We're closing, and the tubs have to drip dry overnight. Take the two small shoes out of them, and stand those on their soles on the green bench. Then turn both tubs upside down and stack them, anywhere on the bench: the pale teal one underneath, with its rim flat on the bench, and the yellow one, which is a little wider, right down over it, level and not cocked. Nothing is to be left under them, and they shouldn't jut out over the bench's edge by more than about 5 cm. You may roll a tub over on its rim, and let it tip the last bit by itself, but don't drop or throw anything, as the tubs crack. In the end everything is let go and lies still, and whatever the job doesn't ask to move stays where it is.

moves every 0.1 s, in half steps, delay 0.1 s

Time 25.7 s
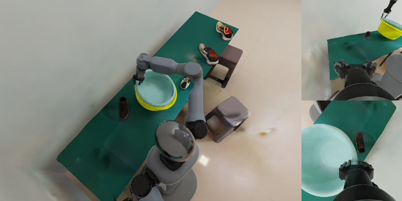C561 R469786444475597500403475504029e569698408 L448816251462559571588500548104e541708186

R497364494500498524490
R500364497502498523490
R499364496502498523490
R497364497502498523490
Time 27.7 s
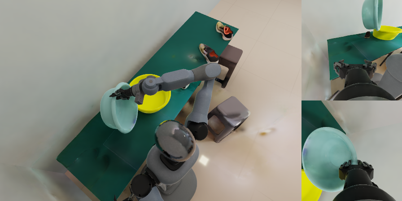C561 R433728378414551506449414505028e583688402 L448816251462559571588500548104e541708186

R443520384501480531490
R445522383498478531490
R446526387496478531490
R446528387496478531490
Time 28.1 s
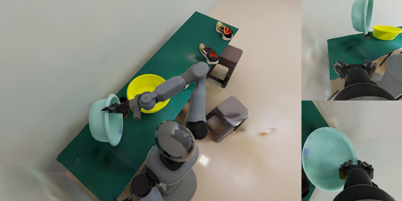C561 R422733356405531494469405499028e569694406 L448816251462559571588500548104e541708186

R447530388496478531490
R446530390494478532490
R446532395491478532490
R445534398489478532490
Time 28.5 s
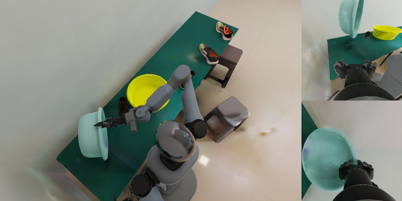C561 R410741330403506476494400499028e544709408 L448816251462559571588500548104e541708186

R447536400489476532490
R447534400487476533490
R450532413487480531490
R453530421489482526490
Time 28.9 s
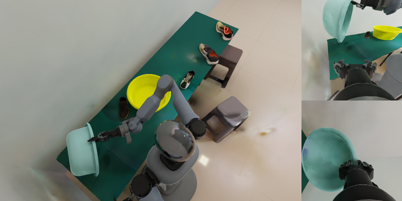C561 R402748311409485461513401507028e526725404 L448816251462559571588500548104e541708186

R460520441490486522490
R468510456492488518490
R483498481497496511490
R492490497
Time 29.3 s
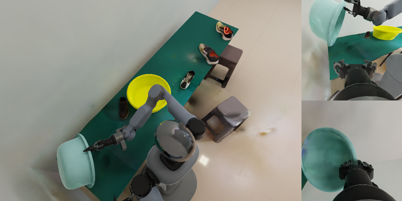C561 R395755299416471454525404514028e514738396 L448816251462559571588500548104e541708186

R497484500
R499484499
R500484497
R500488497
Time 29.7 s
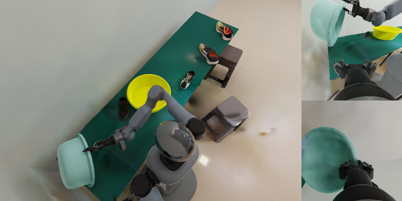C561 R395754300416471454526404514028e513739395 L448816251462559571588500548104e541708186

R500492497
R499494499
hold
hold
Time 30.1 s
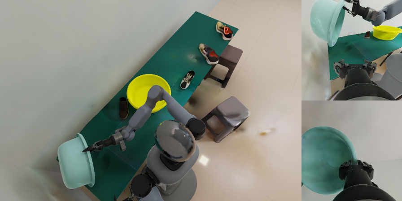C561 R395753299416470454526405515028e513739395 L448816251462559571588500548104e541708186

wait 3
R517508509
R533516519
R554528530500500497490
R564534531
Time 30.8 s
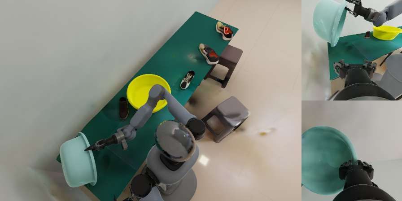C561 R399754302417469454527405514028e516738398 L448816251462559571588500548104e541708186

R568536533500498494490e547484531
R569540535502500493490e545476529
R570540536505500490490
R572544535506500489490
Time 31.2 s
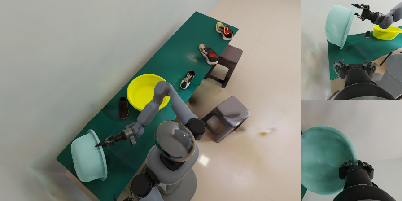C561 R412761309416472454524404514028e526736404 L448816251462559571588500548104e541708186

R572552535508500485490
R573564539508500482490
R576576542511500476490
R579584542513500472490e563456519
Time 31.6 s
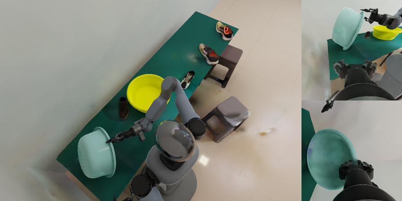C561 R427768317415480452518402509028e538730409 L448816251462559571588500548104e541708186

R580592544513502469490e562458514
R581594542513502469490
R577596541513500472490
R573596539511500474490
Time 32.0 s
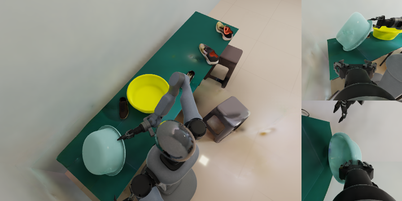C561 R444786326413502451499400499027e552722412 L448816251462559571588500548104e541708186

R569600540511502474490
R569608540513502472490
R560620540514502474473
R554624535511502476472e518530502
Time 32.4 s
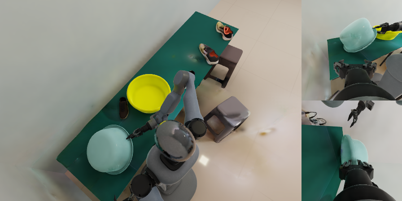C561 R457803333415518451485402491027e558721413 L448816251462559571588500548104e541708186

R547622528509502481474e513542502
R541614525508504482479
R529600517506502486481
R500500500500500500482
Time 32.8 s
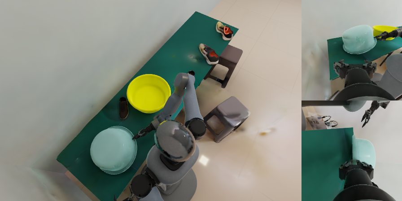C561 R463821337416528453475404486018e559726413 L448816251462559571588500548104e541708186

R500500500500500500483
R501506499500500500483
R508520500
R514534504502502493490
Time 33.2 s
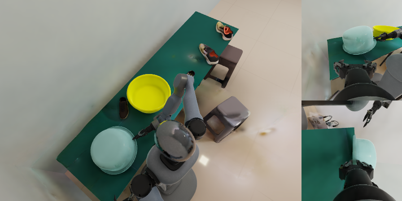C561 R463822337416528453476404486018e558728413 L448816251462559571588500548104e541708186

R521556505502502490490
R525576507502502487490
R524580508503502489490
R518568508503502492490
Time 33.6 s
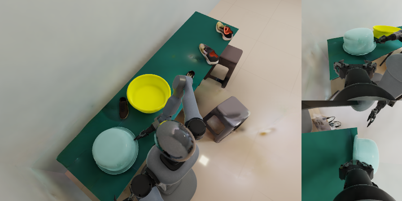C561 R466833338417533454471405485016e556732412 L448816251462559571588500548104e541708186

R515556508503500492490
R513538505502500493490e480508496
R511524503e485502498
R510516502
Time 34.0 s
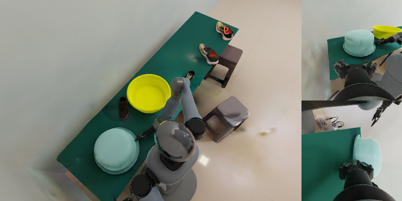C561 R466838338418534454470406485017e553735412 L448816251462559571588500548104e541708186

R510514505
R508514503
R508514503
R507512502
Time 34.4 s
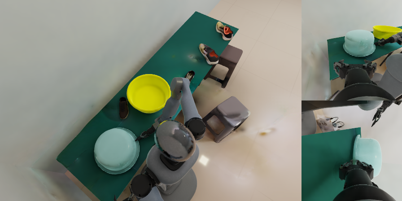C561 R467839338418534454469406484017e553735412 L448816251462559571588500548104e541708186

R506508503
R504504502
hold
hold
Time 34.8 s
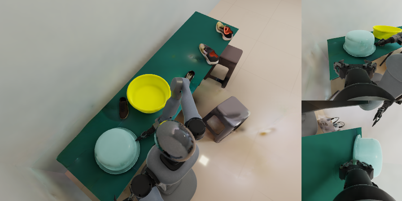C561 R467840339418536454468407484017e553735412 L448816251462559571588500548104e541708186

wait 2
R500500500500500500526
R500500500500500500526
R517488509500500503522
R534478520500500503507
R551440532e548430508
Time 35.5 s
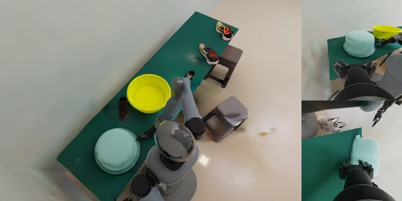C561 R470839340418536455468407484041e556732412 L448816251462559571588500548104e541708186

R555402537e572392505
R527390565504506480500
R500402592509510459500
R475396606512510457500
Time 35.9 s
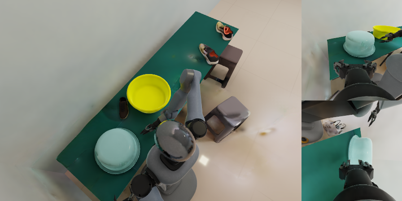C561 R479825352422547458456412484042e568710411 L448816251462559571588500548104e541708186

R475408615514512455500
R474420623515512457500e505368434
R474428629516512458500e483394437
R471440640519512461500
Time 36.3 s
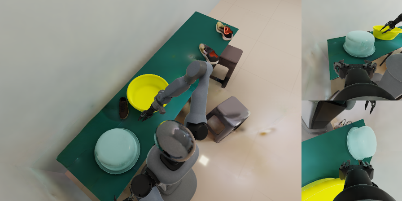C561 R476808378443577470424437485042e569678398 L448816251462559571588500548104e541708186

R469446644519512464500
R473460652519516467500e439468472
R473468654518518470500e442492490
R473482652514520474500
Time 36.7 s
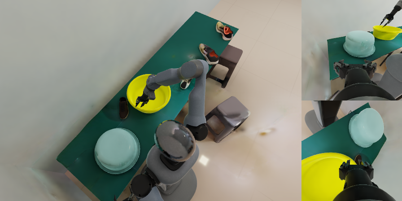C561 R473801403461590483410459488042e559668391 L448816251462559571588500548104e541708186

R471490650515520478500
R478502642514518482500
R480508629512518486500e463554534
R485510603508514490500e481554536
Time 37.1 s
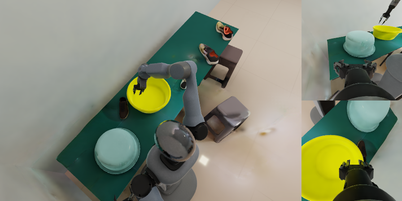C561 R469801434477597497403477499042e545673393 L448816251462559571588500548104e541708186

R484504577504512496500
R489500542504506499500
R492498515
R496500501
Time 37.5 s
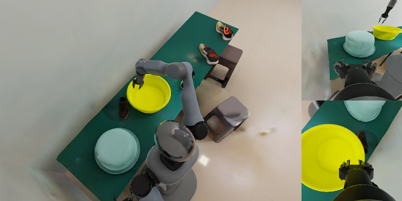C561 R467801443478598500402478504042e543679396 L448816251462559571588500548104e541708186

R496500501
R497500500
R497498500
R497498500
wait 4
R470506500500500500527
R442514501500498500526
R423532502500498500518
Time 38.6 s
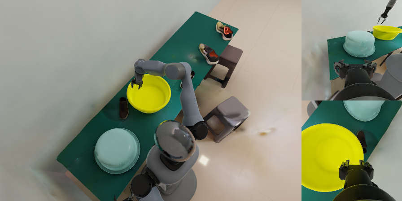C561 R463802443478598500403478503056e540681397 L448816251462559571588500548104e541708186

R422546506500500500505e447572519
R447558505e466572522
R471562504
R487558504
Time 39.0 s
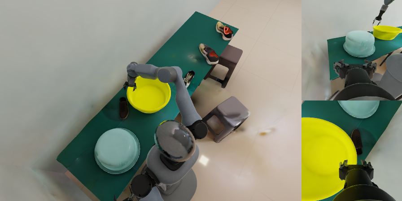C561 R450811444478598500403478502067e531692399 L448816251462559571588500548104e541708186

R489552502
R491540502e498542515
R496534501e503538516
R497518500
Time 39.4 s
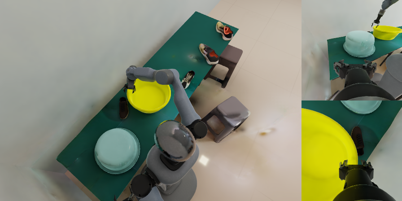C561 R448821444478598500402478502068e528699401 L448816251462559571588500548104e541708186

R501508501
hold
hold
hold
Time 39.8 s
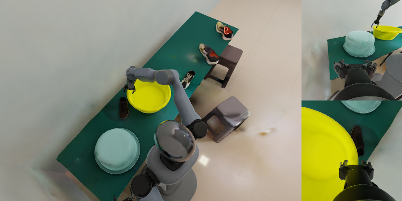C561 R447822444478598500403478502068e528701402 L448816251462559571588500548104e541708186

R501502501499500499460
R501502501499500499460
R500500500500500500460
R500500497500500500462
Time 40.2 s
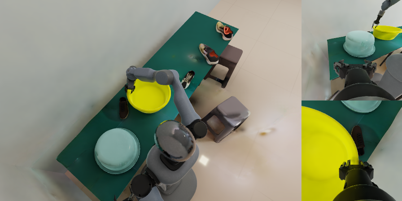C561 R448822444478598500402478503038e528701402 L448816251462559571588500548104e541708186

R500500497500500500463
R499500499500500500463
R499500499500500500463
R501482499
R504462499
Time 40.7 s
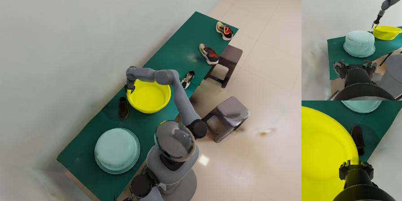C561 R448822444479598500402479502038e528700402 L448816251462559571588500548104e541708186

R507438502
R508424503500500503465
R510412502500500503466e547460504
R513410502500500503468e552462504
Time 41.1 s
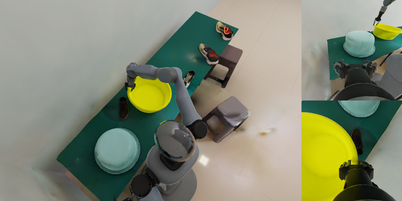C561 R450810444479598500402479503032e533694401 L448816251462559571588500548104e541708186

R514402501501500507470
R518398499501500510472
R521392500502500523473
R520388498503498536475
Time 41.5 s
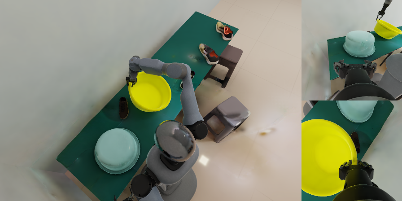C561 R454792444473596500404473503026e547686401 L448816251462559571588500548104e541708186

R523398498501500543476e654492506
R522410494501500545476e655518508
R519424491499498550490
R516428488500498548490
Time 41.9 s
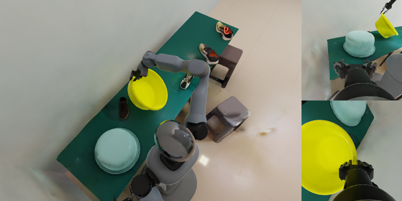C561 R458772445445583501417445503025e575684401 L448816251462559571588500548104e541708186

R511420476501498545490
R502406463499498544490
R483392445500496535490
R470388438502496526477
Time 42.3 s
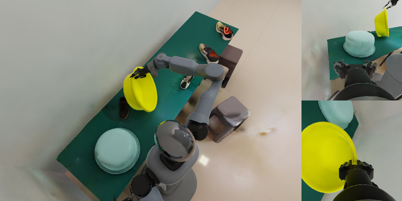C561 R460757440422563501437422503024e597692399 L448816251462559571588500548104e541708186

R462382432503496524477e533512489
R468384435502498523477e532514490
R469388433502498523490
R468386432503496524490
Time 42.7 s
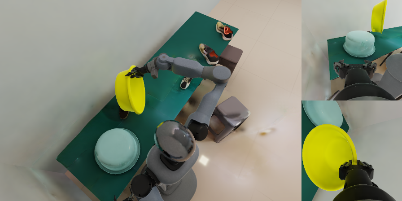C561 R453733426412548500452412501024e604694396 L448816251462559571588500548104e541708186

R467388428502494526490
R467392425500494524490
R467398419500494524490
R467400416502492526490
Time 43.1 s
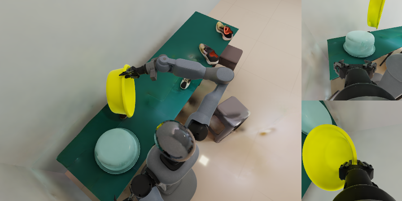C561 R446713411406533496467406501024e605692395 L448816251462559571588500548104e541708186

R466402412502492526490
R465404413500492524490
R464414403500488524490
R465424399502488526490e477492510
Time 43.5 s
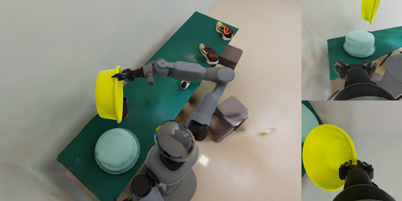C561 R439695393402516490484401500024e602689395 L448816251462559571588500548104e541708186

R466440394499486525490e470496514
R463450388497484524490
R463470382496482522490
R465484381496480522490
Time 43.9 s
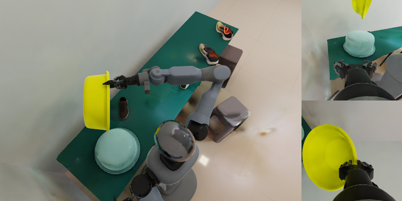C561 R431685371402498480501400502024e594687398 L448816251462559571588500548104e541708186

R466510382496478520490
R467522384496476520490
R471546391495476515490
R475560398495476513490e408524529
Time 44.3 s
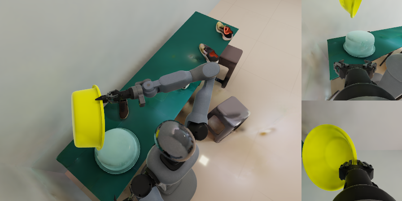C561 R425689350407486466513401505024e581685401 L448816251462559571588500548104e541708186

R478572407495476510490e405536529
R479574411494476508490
R480582421495478507490
R482590430497478506490
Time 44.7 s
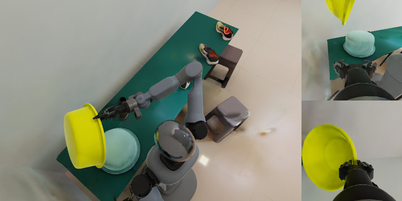C561 R421704330416479451518402511024e561691406 L448816251462559571588500548104e541708186

R482598438497480503490
R483598443497480503490
R486592448497482503490e423568502
R487584453497484503490e432570500
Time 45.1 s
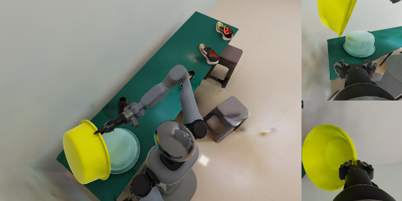C561 R419727314426477437517403516024e541702407 L448816251462559571588500548104e541708186

R488562465497488503490
R490544474499490501490
R492518491
R496502498
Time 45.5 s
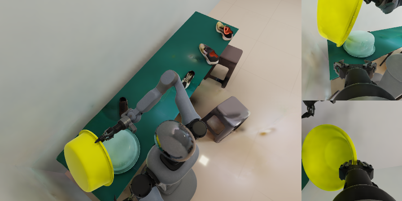C561 R417738308430476432516403518024e533711406 L448816251462559571588500548104e541708186

R499492501
R500492500
R500492500
R500492500
R500494500
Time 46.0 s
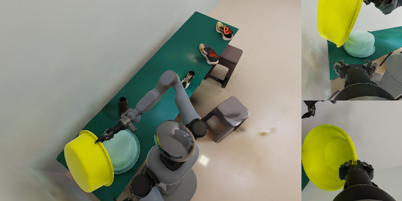C561 R417738308430476432516403518024e532711406 L448816251462559571588500548104e541708186

R500494500
hold
hold
hold
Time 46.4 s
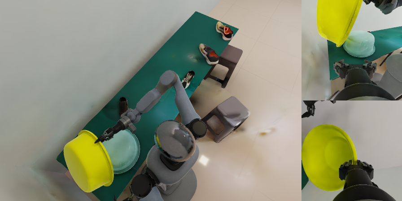C561 R417738308431475432517403518024e532711406 L448816251462559571588500548104e541708186

hold
R508516509
R515532516
R523556528502502496490
R531566534503502494490
R540566542506500492490
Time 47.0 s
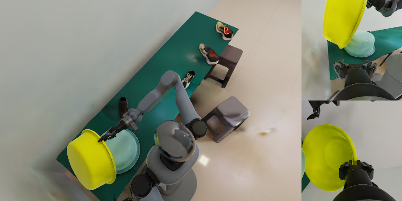C561 R421744312430476432517403517024e535713407 L448816251462559571588500548104e541708186

R547564543508500490490
R550558549509500489490
R553560549509500489490
R557572554513500485490e569500513
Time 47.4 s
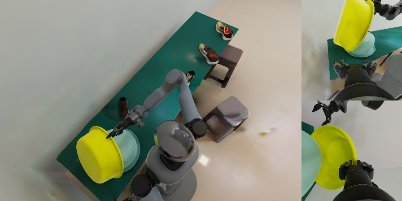C561 R431756323429484431512401511023e547714410 L448816251462559571588500548104e541708186

R561582555515500481490e573500512
R560590557515502481490
R561594555515502481490
R558600552514500482490
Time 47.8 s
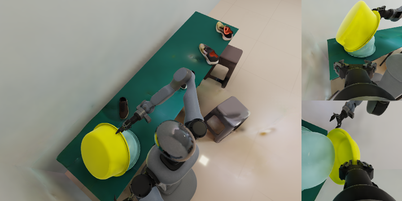C561 R442769333428496430503400503023e558713412 L448816251462559571588500548104e541708186

R554600551512500484490
R549606551512500484490
R550618552512502484477
R549626545512502486475e517542504
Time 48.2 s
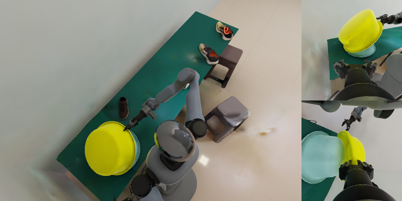C561 R453787343429507430495400495028e565716412 L448816251462559571588500548104e541708186

R546628539511502485473e511548503
R539624537509502486472
R537620534509500489471
R530608524506500492474
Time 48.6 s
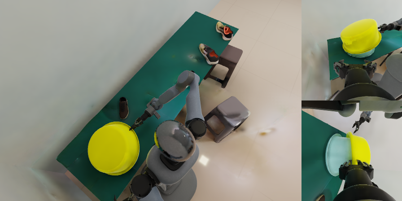C561 R460809350429516431489401489018e565724413 L448816251462559571588500548104e541708186

R523594517503500492483
R516584512505500493484
R514580509503500494485
R514572506
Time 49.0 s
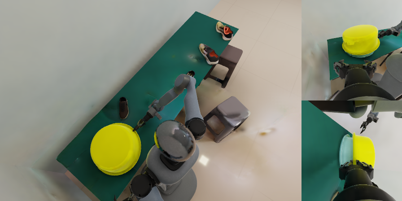C561 R463822353429518432487402487016e561731413 L448816251462559571588500548104e541708186

R514568506503500494490
R510554505503500494490e466516496
R508542503e463508495
R510532502
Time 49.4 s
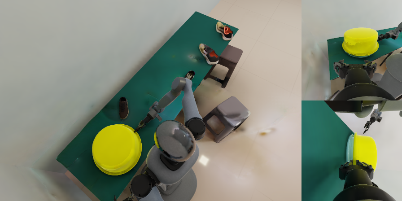C561 R464832354429519432486402487015e557737412 L448816251462559571588500548104e541708186

R510520502
R508514500
R508514500
R508514500
R508514500
